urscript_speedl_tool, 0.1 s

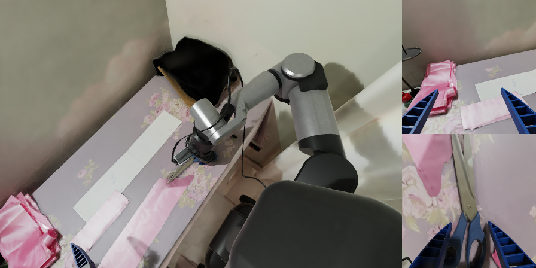R -13 737 224, -18 98 -5, -59 -7 80, 61. L -378 583 -115, -62 25 75, 78 3 63, 102. Camera 757, 1 92 40, 100 -1 0

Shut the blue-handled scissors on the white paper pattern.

speedl(in_tool([-0.004, 0.002, 0.007, 0.00, 0.00, 0.00]), a=5) # right
rq_move(106) # right
speedl(in_tool([0.000, 0.000, 0.000, 0.00, 0.00, 0.00]), a=5) # left
rq_move(0) # left
